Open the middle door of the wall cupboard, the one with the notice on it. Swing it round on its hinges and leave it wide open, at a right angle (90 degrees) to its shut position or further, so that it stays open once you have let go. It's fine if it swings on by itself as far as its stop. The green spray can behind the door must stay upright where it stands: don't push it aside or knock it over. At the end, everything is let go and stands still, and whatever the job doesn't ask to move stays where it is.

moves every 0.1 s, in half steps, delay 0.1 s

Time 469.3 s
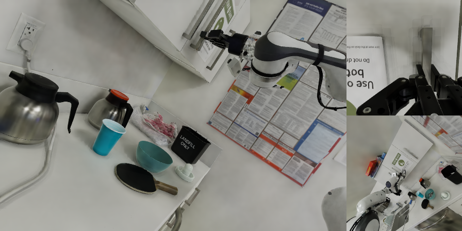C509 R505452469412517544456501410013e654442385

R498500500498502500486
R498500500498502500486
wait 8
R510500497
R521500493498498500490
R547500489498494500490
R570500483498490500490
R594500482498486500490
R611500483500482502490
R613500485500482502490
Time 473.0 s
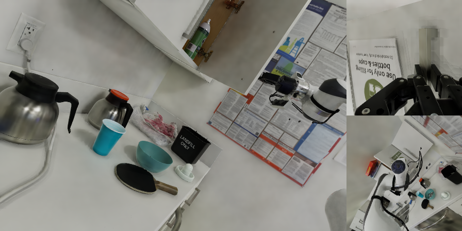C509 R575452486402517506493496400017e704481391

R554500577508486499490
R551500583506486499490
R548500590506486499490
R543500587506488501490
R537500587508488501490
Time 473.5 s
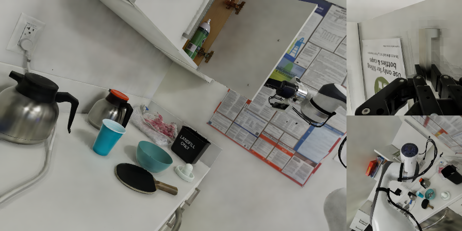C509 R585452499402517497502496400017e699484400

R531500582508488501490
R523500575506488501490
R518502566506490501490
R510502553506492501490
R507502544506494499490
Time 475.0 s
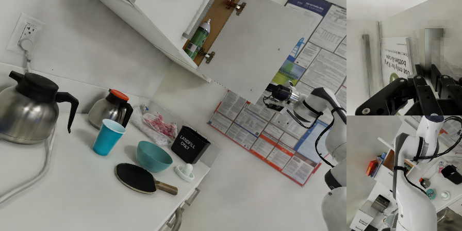C509 R593452519402516488512497401016e676486417

R492502503506498497490
R492502503506498497490
R492502501506500497490
R492502499
R492502499
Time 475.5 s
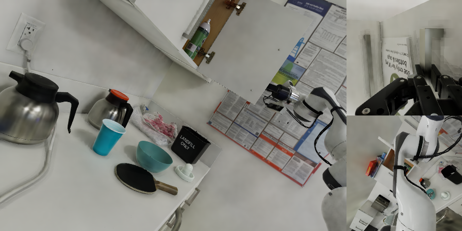C509 R593452519402517488512498401016e675485418

R491502497
R491502497
R491502497
R491502497
R491502497
R494502499504498499514
R496502499504500499509
R514502500504504499509
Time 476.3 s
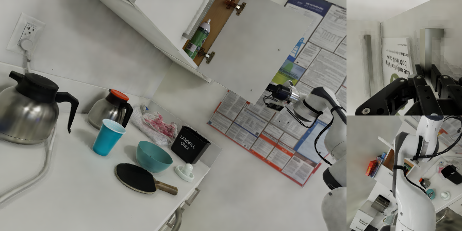C509 R593452519402517488512498401023e676485417

R536502501502508500500
R575502499502516500500
R602502491502524500500
R605502484500524500500
R607498470500528500540
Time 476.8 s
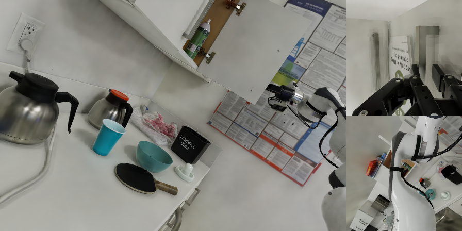C509 R601450522402518498502500400025e682484413

R597498459498526500540
R585496457498524502540
R559500459498516502540
R549500462498516502540
R542498467499514504531
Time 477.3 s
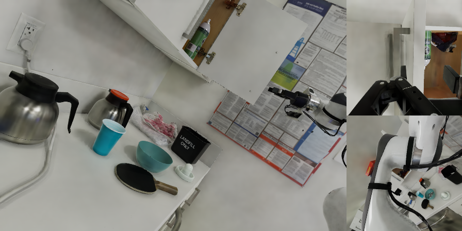C509 R616450519403519512488500401066e697484401

R540494470499514504522
R542494471499512504512
R540492472501510504500
R539492474501510506500
R535492475501508506500
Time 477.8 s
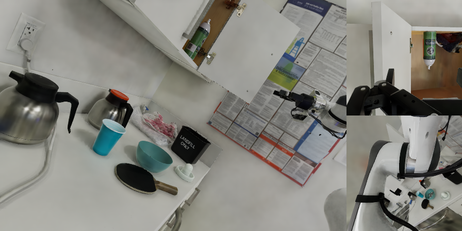C509 R620449517404520519481500402088e703483395

R533492475501508506500
R532492473501508506500
R531490475499506506500
R525490476499504506500
R521490479501504506500
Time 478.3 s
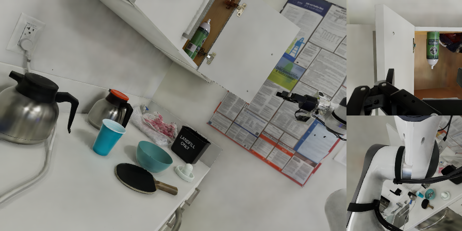C509 R623449516405520522477500403088e705483392

R517492479501502506500
R515492480501502506500
R517492481501502506500
R517492481501502506500
R517492481
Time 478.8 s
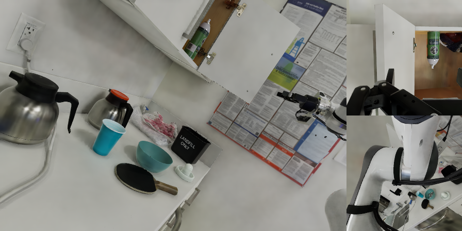C509 R624449515405519523476500403088e706484391

R512496486
R505498493
hold
R494500503
R494500503
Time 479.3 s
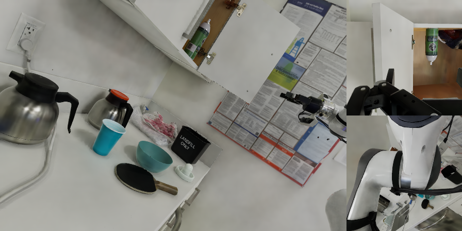C509 R626448513404517523476499403088e708486389

R497498505
R499498504
R499498506
R501498506
R501498506
R503498506
R503500504
hold
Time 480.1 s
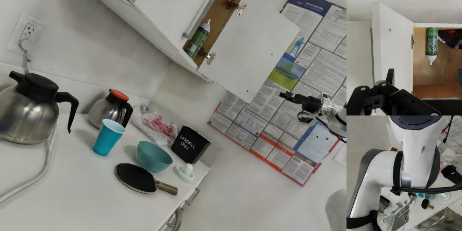C509 R625448513404517523476500403088e708486390

hold
hold
hold
hold
hold
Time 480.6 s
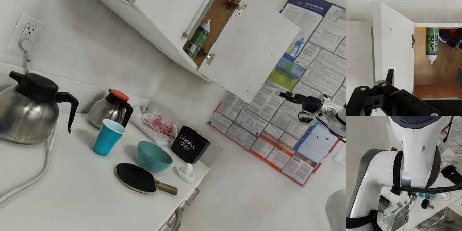C509 R625448514404516524476500403088e708486390

hold
hold
hold
hold
hold
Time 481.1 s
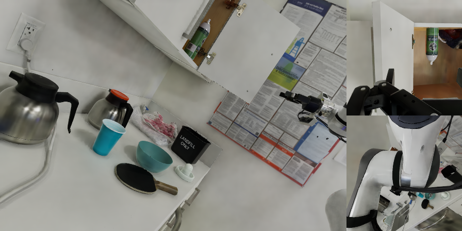C509 R625448514404517524476500403088e708486390

hold
hold
hold
hold
hold
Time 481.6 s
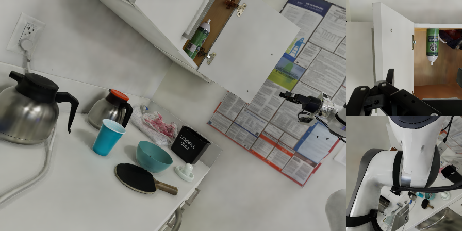C509 R625448514404517524476500403088e708486390

done
